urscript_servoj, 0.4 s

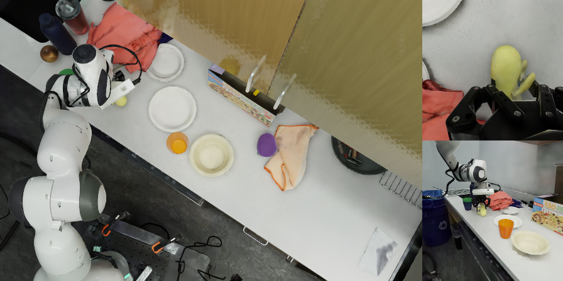R joints 17 29 4 -103 -2 132 -34, 608 234 23, -1 1 -100, -83 55 1, 60. Camera 295 -286 1460, 19 7 -98, 36 -93 0
servoj([0.2985, 0.5122, 0.0726, -1.7973, -0.0338, 2.3047, -0.5995])
rq_move(81)

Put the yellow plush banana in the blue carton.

servoj([0.2980, 0.5087, 0.0728, -1.7949, -0.0444, 2.2987, -0.5932])
rq_move(197)
